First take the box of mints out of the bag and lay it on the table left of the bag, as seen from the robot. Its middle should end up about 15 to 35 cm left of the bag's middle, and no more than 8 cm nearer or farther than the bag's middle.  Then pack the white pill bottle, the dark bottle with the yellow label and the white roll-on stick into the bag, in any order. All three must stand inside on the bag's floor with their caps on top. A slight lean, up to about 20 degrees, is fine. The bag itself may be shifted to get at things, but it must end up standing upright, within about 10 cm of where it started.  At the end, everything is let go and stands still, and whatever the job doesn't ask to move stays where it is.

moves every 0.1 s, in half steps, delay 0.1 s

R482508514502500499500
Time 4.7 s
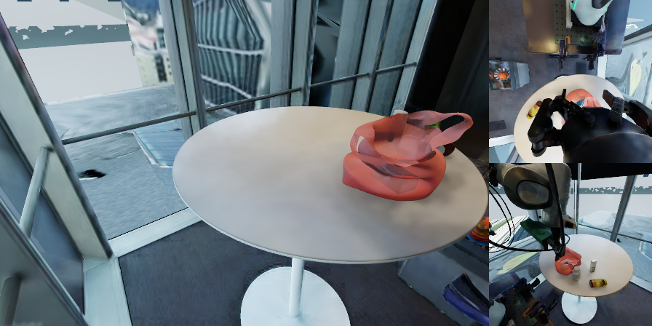C530 R629526348488597481415480452088e666419251

R464518531505502496500
R443526546506502494500
R428534557508504493500
R427532559506506494500
R426532564506506494500
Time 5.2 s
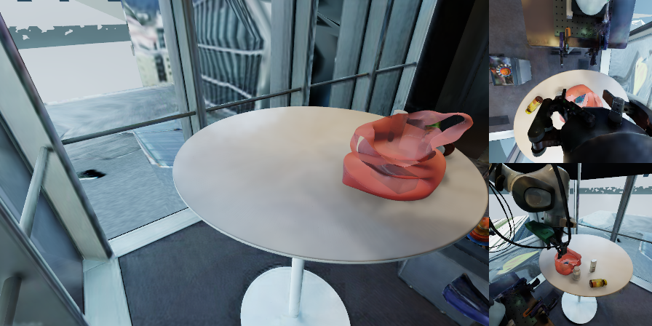C530 R622530353490598486414484451088e664418256

R427532568506506494500
R429530567506506494500
R425532568508506493500
R423532569508506493500
R427532566508506493500
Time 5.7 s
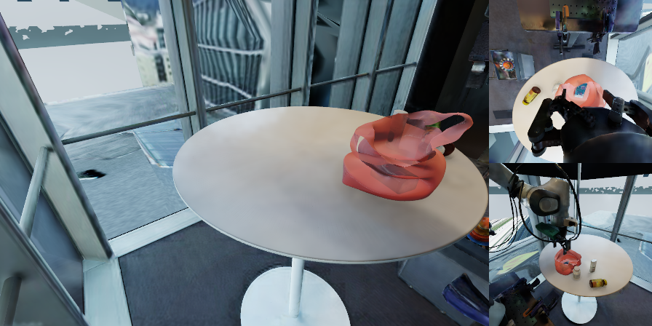C530 R608536364494600492413491452088e654417269

R430530564506506494500
R438528562506506494500
R447524557506506494500
R455520550506504494500
R467514540504504494500
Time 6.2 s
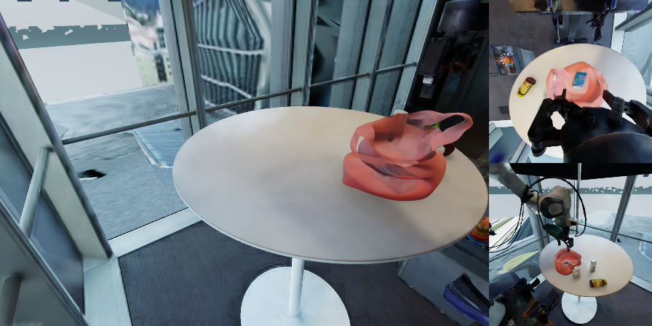C530 R598541372496600496412495454088e647418279

R473510534504502494500
R478508530504502494500
R479506528504502494500
R481506525504502494500
R483506524505502496500
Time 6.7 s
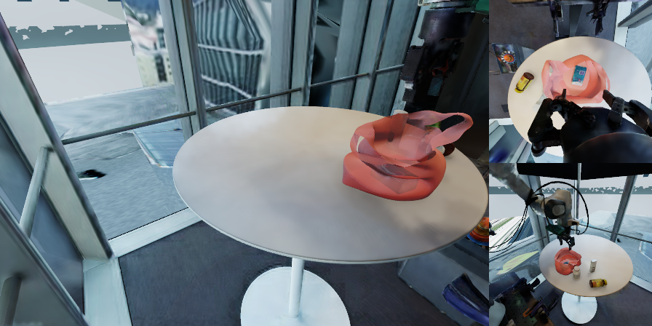C530 R593544376498600498411498454088e643420284

R483506524505502496500
R486504521
R489502518
R492500515
R495498512
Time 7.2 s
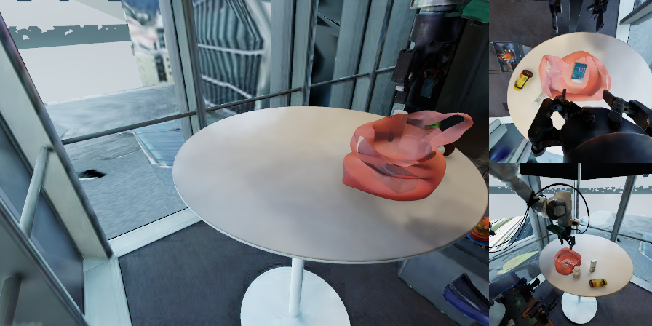C530 R591545378499600499411499454088e641420286

R497498509
R497498509
R498498507
R497500505
hold
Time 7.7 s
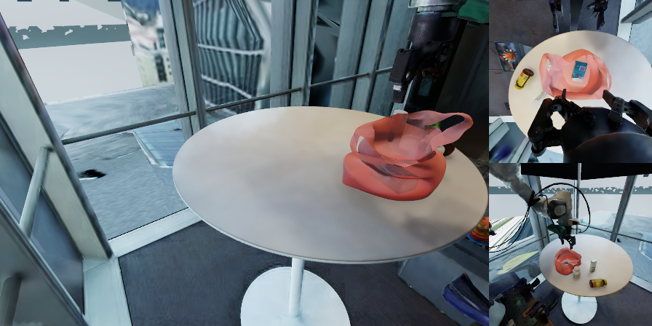C530 R591544379500600500411500455088e641421287

hold
hold
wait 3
R501524497505506503492
R501550496512512505492
R501580491517516507484
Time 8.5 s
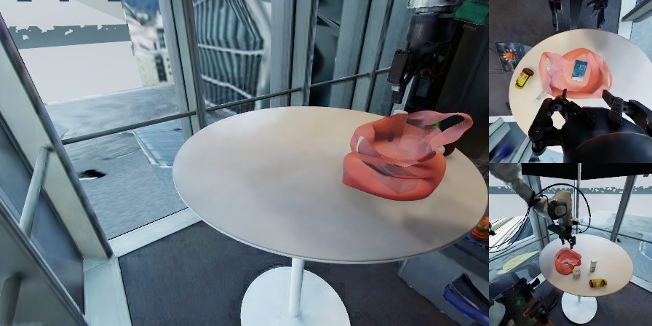C530 R590546381499600503410500457079e640421288

R503598484520520508490
R505586482517516507493
R507586481510510505500
R506584486506506504500
R506570492
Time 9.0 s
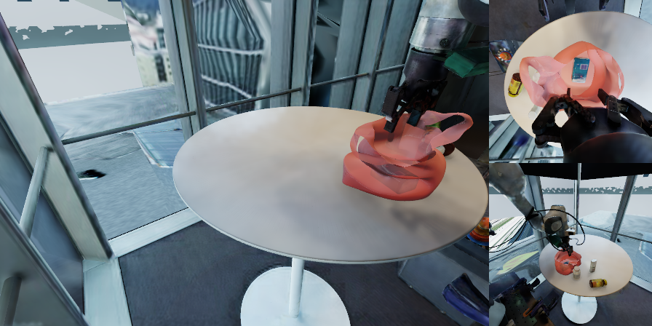C530 R590561379496599512406501465070e637423292

R507578496
R505584496
R505574496
R505574496
R506572498
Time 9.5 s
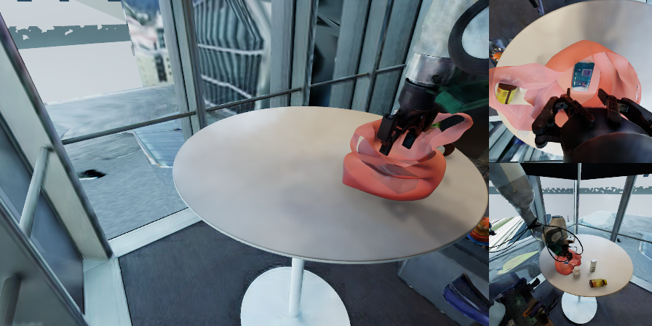C530 R590575378496599513406501465070e631428300

R504568501
R503566503
R502556506
R502546506
R502528508
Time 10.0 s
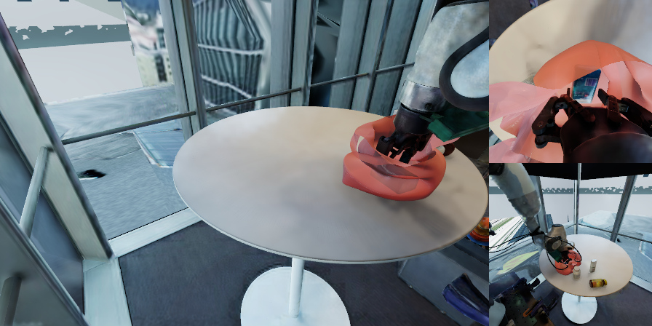C530 R590588377496599513406501465070e626434307

R502514508
R504502507
R504498505
R505498503499502503460
R505498503499500503460
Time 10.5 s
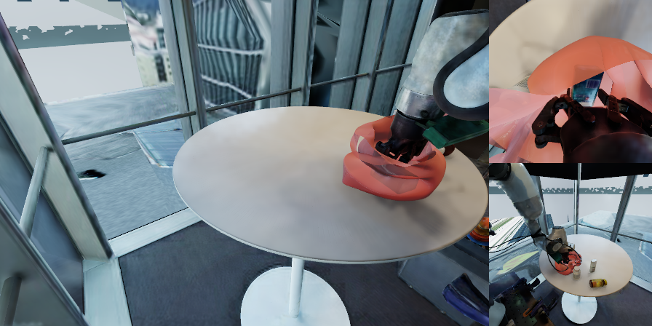C530 R590590378496599513406500466067e625436309

R504498501500500500460
R504498501500498500460
R502498499500498500460
R502498499500498500460
R483496487
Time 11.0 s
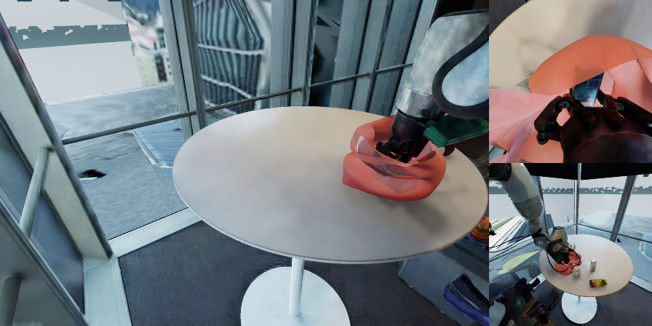C530 R590590378495599513406500466059e625436309

R465492476
R444492463
R428492454
R426492452
R431494455
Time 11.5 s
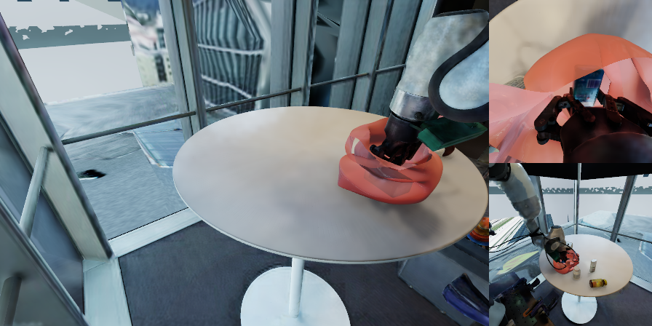C530 R581590373494599512407499463059e622436308

R464492480501502497490
R496490506501498497490
R517476520501492497490
R525460526501486497490
R521434519499488496490
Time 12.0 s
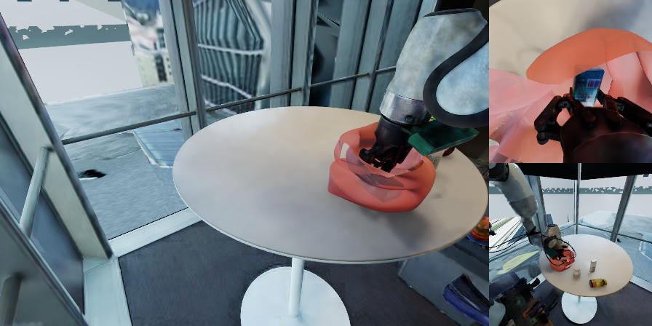C530 R577589372493599513408499460059e621435304

R513412506499492496490
R505378496497494497490
R503356491
R506340487
R510332484
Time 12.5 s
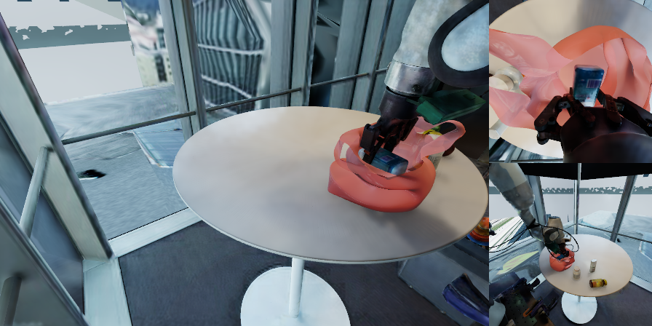C530 R577571375493599513409499458059e628428298

R513352483
R513374483
R513420483
R514458485
R512484486
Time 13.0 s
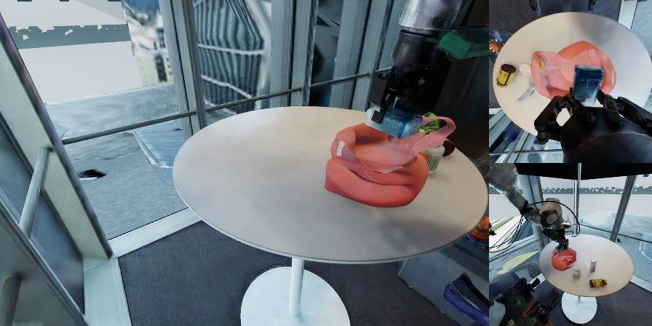C530 R577550375492599513410498457059e638421286

R510498486498500494490
R511498488
R509498489
R508496491
R504494494
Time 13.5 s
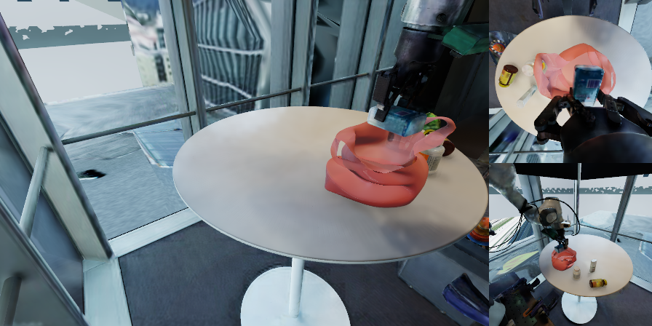C530 R578550374494599512410499456059e639421285

R503492495
R503494497
R501496497
hold
hold
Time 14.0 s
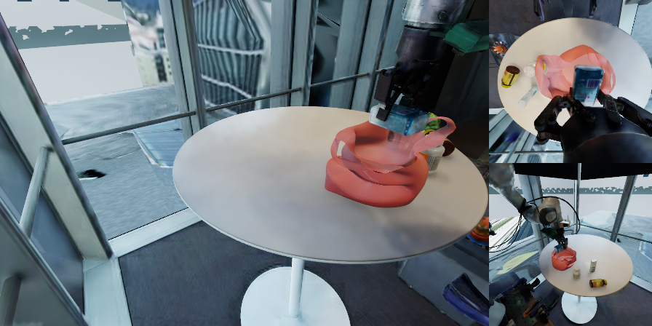C530 R579549373494599512410500457059e639420284

hold
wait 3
R478486490
R458472480
R435462468
R420456461
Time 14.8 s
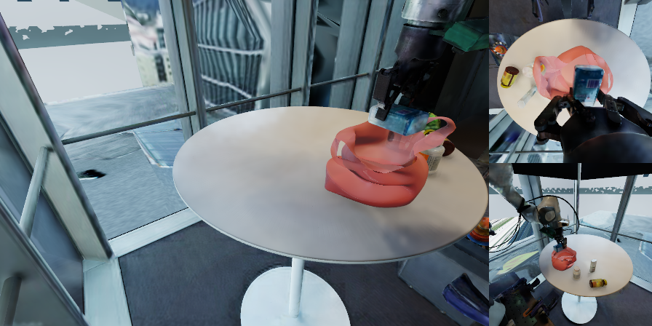C530 R575547370494599512410500457059e639420283

R416456460
R414464461
R414474462
R412482463
R413504465
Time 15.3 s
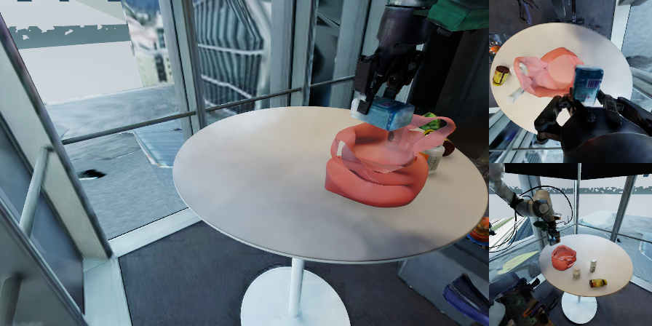C530 R561541362494599512410500457059e638419280

R414524467
R415542471
R419564478
R421580483
R423588489
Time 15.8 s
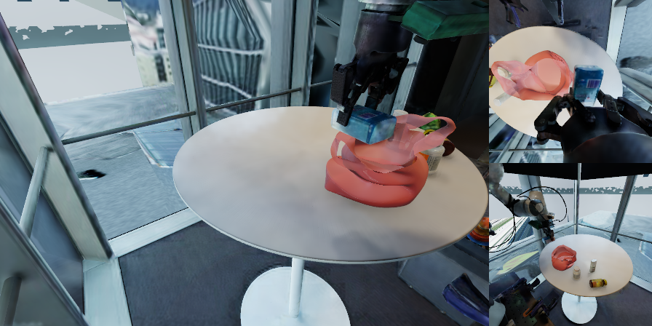C530 R548545353495599512410501457059e632421282

R428598492
R430602493
R435602494
R437604495
R440606496
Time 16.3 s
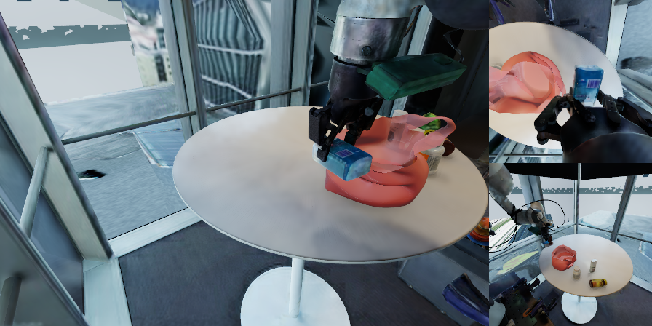C530 R540561349496599512410501457059e621427288

R442608496
R449610500
R454614502
R462612506
R468606510
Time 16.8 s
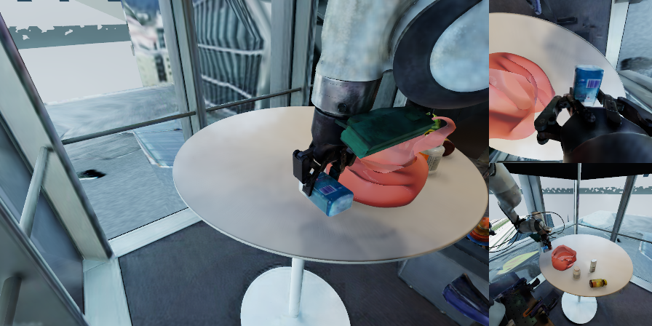C530 R534578346495599512410501457059e611434294

R474598511
R476572512
R478546511
R480526511
R482516510
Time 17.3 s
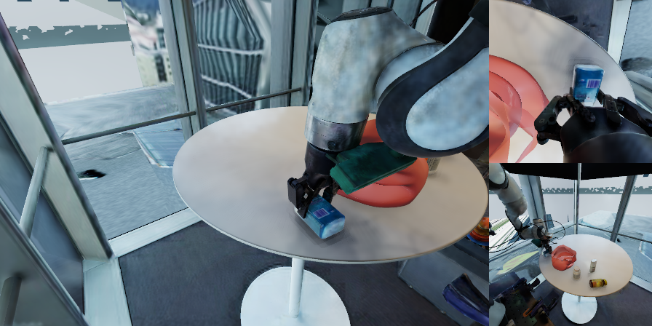C530 R533588346496599511410501457059e604441297

R484514509
R485514507
R489516506501500502517
R492514502501500502517
R494510502501500502517
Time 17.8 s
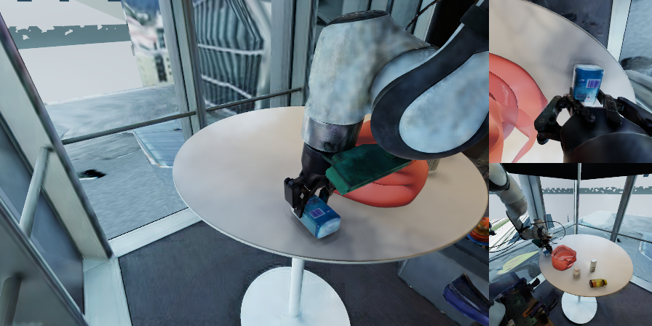C530 R531589347494599512410500457059e603442298

R498504501500500500517
R500470500500500500509
R502438499
R506394498497502499500
R513358494493504498500
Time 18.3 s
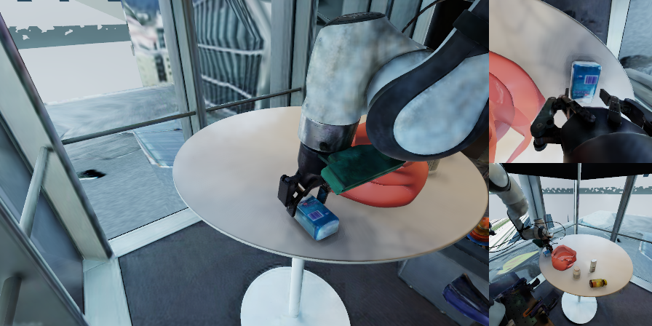C530 R529586349493599513410499457076e605440297

R530332496487510498500
R546322500481512500500
R577336517479512500500
R600354529477512501500
R609394532479510500500
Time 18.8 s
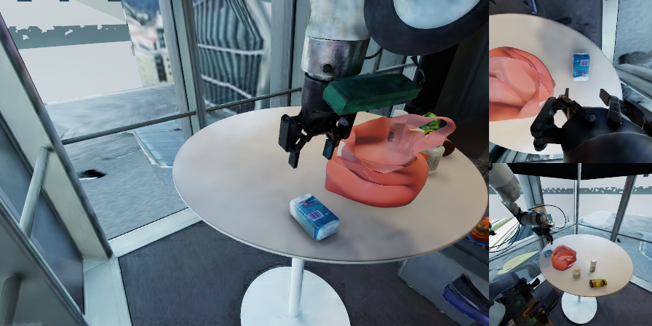C530 R533558355493599508406496466076e617430292

R607426526479508500500
R601450520481506500500
R577468505484504501500
R575474505484504501500
R578476508484504503500
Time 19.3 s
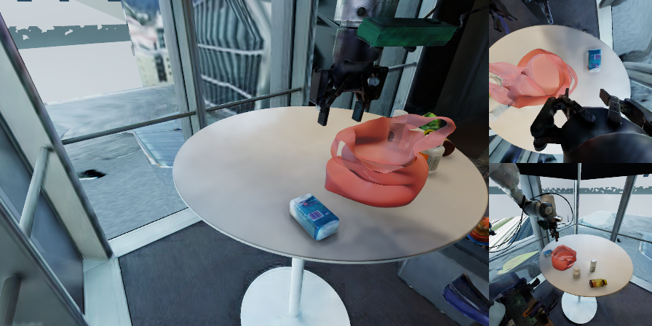C530 R549548364494600501404494474076e627425291

R587474516482504504500
R575476511484504503500
R576478513484504503495
R574480516484504503495
R579482523484504503500
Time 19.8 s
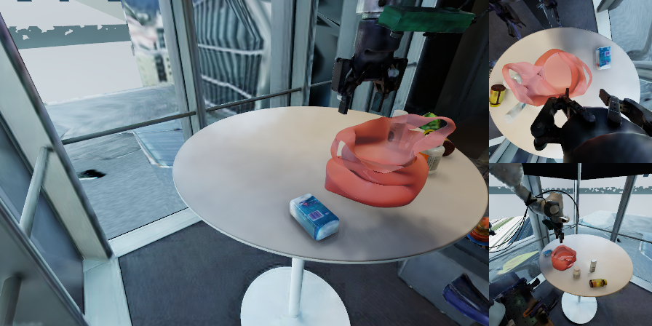C530 R562546372494600496402493480071e631424291

R564482517484502503500
R565484519485504505500
R566484521483504506500
R572488527483504506500
R557490521485502505500
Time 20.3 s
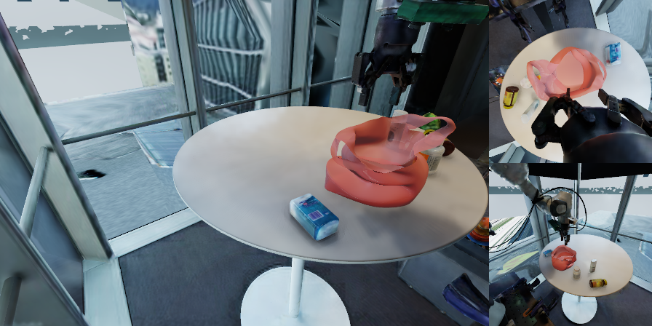C530 R576544379494599491401492486071e634424294

R557492526485504505500
R558496530483504506500
R564498536482506504500
R552500530485504505500
R552500531483504506500
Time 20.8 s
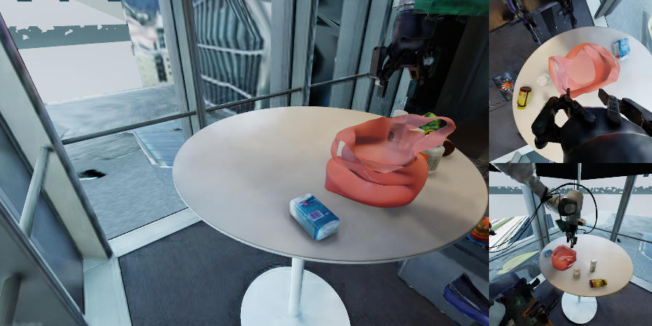C530 R589544387494599486401493492071e636425297

R555498533483504506500
R561498539483504506500
R548498531485502507500
R550498532483504507500
R553498533483504507500
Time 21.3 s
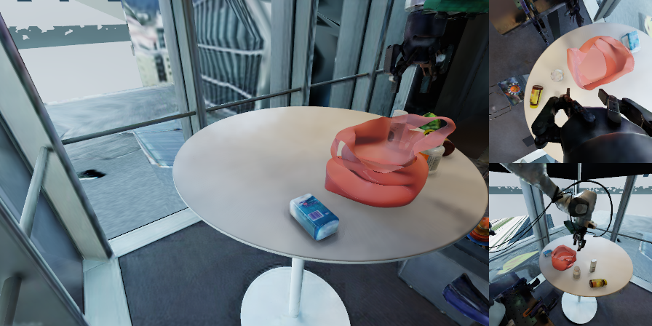C530 R602544395494598481400494498071e637428303

R560496542483506506500
R546496533485504507500
R548500537483504507500
R550502538483504507500
R556502545483504507500
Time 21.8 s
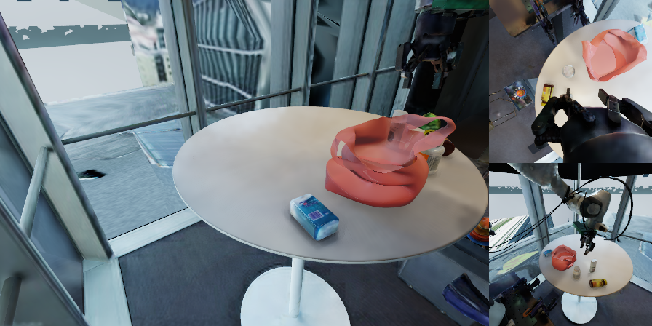C530 R613544402494597476400495503071e638432309

R545502536486502509500
R546506540486504509495
R549510541484504509495
R555512545483506507500
R544510538486504509500
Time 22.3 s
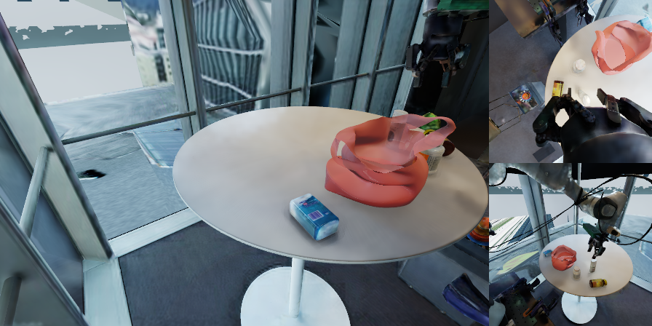C530 R627545411494595470400497510066e639439319

R545518540486504509500
R545524542486504509500
R551530547484506509500
R540526540487504511500
R540538540487504511500
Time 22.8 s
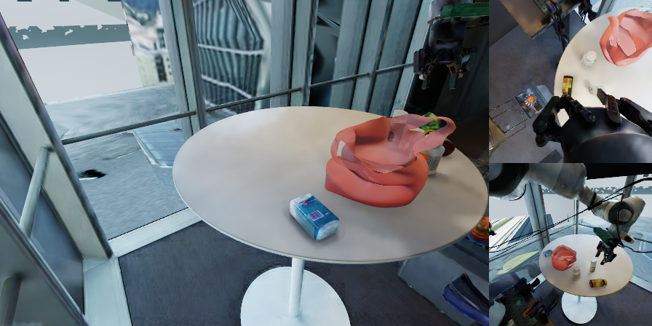C530 R638550419494593465401499515066e642449328

R538546540486504509500
R541554542486504509500
R530546534488504508500
R522558531488504508500
R514562525488506508500
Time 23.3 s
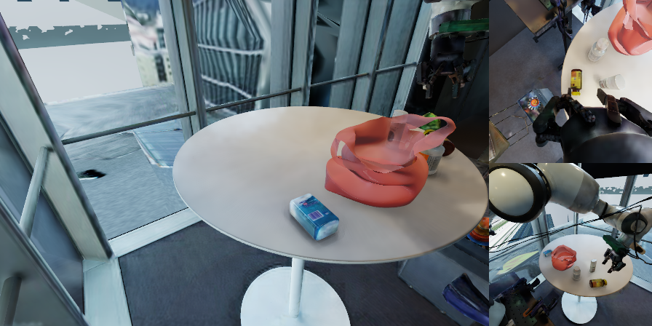C530 R648559425494591459402502519066e645463337

R509562522488506508500
R506558519490508509500
R503542516492506509500
R497532511495506510500
R492522507495504510500
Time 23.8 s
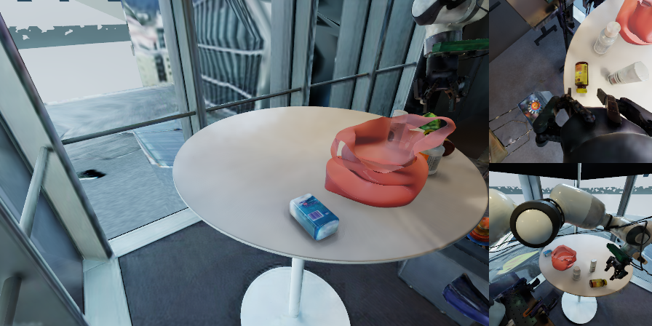C530 R651570427494589456402504521066e647477343

R489518504497504511500
R488514502497504511500
R489514499497504511500
R490514501497504511500
R490514501498504513500
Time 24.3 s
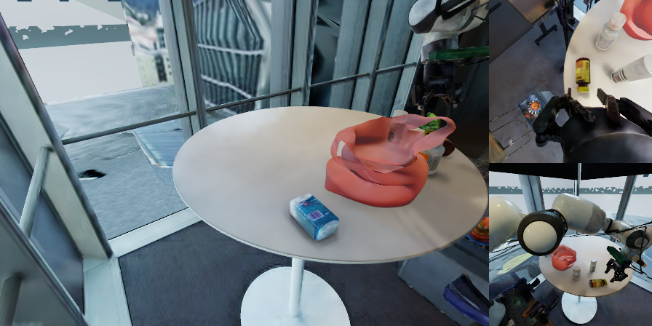C530 R651575428495589455402505521066e648482344

R490514501498504513500
R489508499498504513500
R487502500498504513500
R487496500498504513500
R487494500498504513500
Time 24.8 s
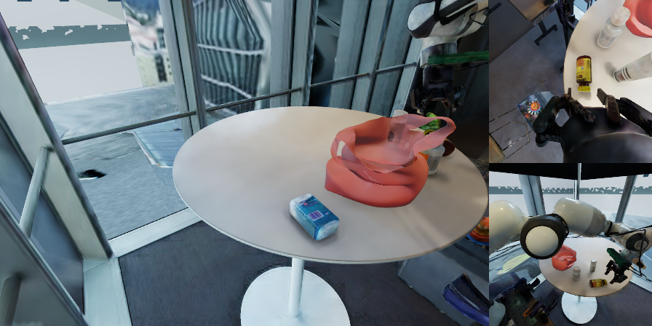C530 R652577428495589455402505521066e649485345

R487494498498504513500
R486494496498504513500
R490496495497504511500
R494496496498502507500
R497498499
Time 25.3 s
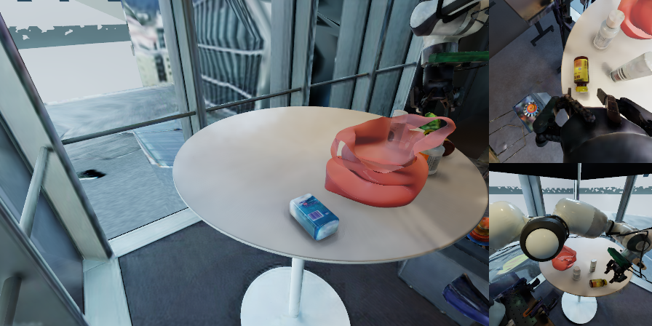C530 R651577428489588454403501524066e650485345

hold
hold
hold
hold
hold
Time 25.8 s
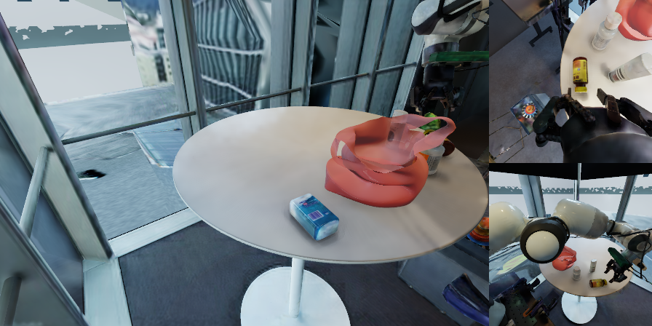C530 R650577428489588454403500524066e650486345

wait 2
R499522498497498499500
R499544496496498499500
R498566494494496500500
R498580492494498500500
R499578492e506558504
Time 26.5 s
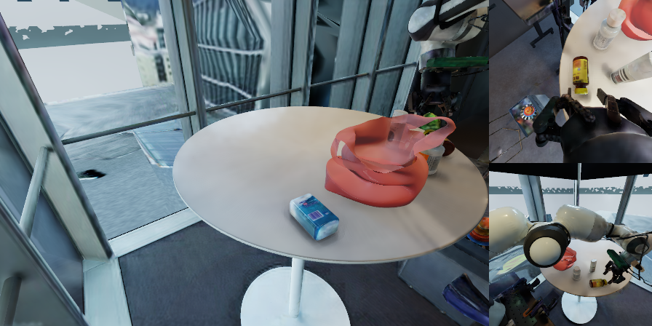C530 R649583427490587451402501522066e650491345

R500570494
R502542499
R504518507e500494500
R504504513506502500500e500488500
R504498513506500500500
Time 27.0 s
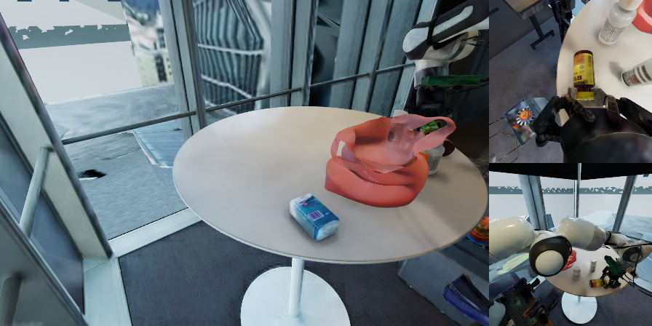C530 R649592424490585449402501521066e651498346

R504498511506500500460
R505498509504502501460
R504498505503502501460
R504496499500502500460
R501496497500500500460
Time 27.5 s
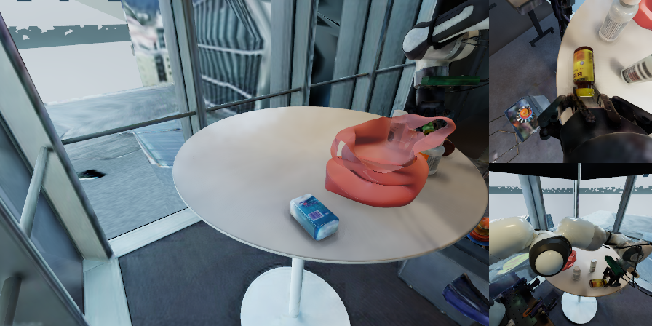C530 R649592426490587451402500522039e651498346

R499496498500500500461
R499466496500500500461
R497436497500500500461
R489408493506500498490
R486410488510500497490
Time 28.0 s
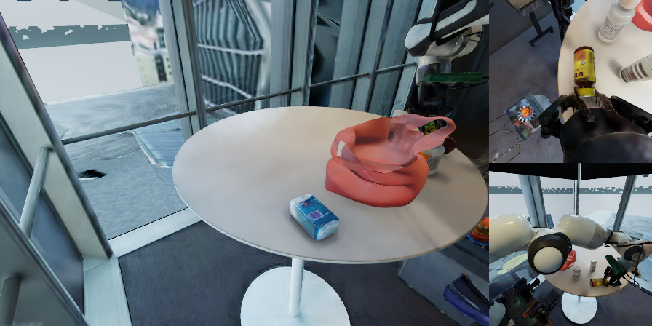C530 R650587427489587453403500522039e650490345

R477392476517500493490
R469382462525500488490
R475406454519500488490
R471402423520502485490
R473412404525504481490
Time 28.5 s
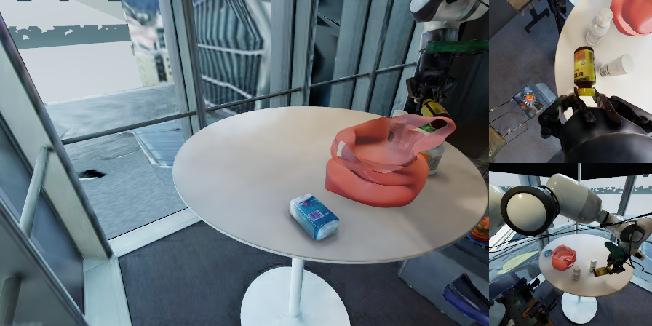C530 R643565430492595469403499522039e643463336

R467400412538506479490
R452384402541506478490
R445382388542506480490
R440392379542506480490
R436398386545506483490
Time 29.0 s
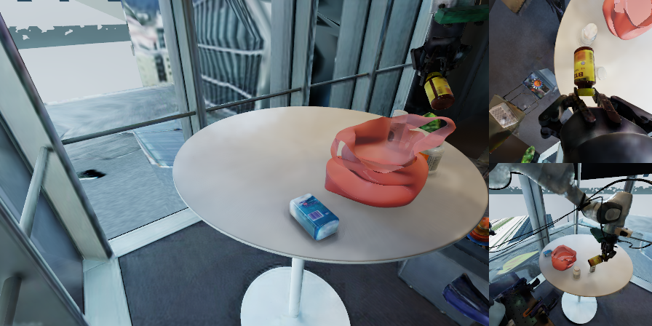C530 R634543422505600498403505525039e639435312

R426396400549506484490
R417390411555506487490
R419406423551504488490
R423422432546504492490
R429438443542504493490
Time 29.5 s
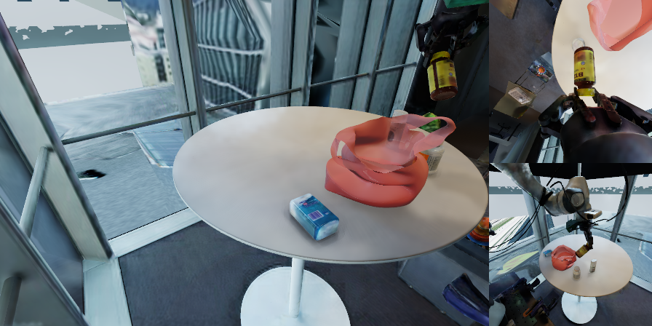C530 R620529407515596525404507528039e645421288

R454454469530504496490
R452464474530504496490
R448468477532504494490
R434470471537504492490
R445474480530504495490
